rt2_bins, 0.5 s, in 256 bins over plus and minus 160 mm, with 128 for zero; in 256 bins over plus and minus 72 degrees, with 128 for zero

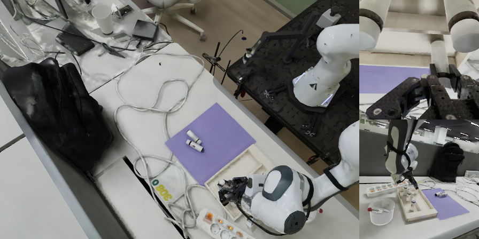R 588 32 70, 0 -59 -81, 100 -1 0, 23. Camera 847 67 1041, -29 -33 -90, -76 65 1

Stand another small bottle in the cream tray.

0 129 128 129 128 128 128 133
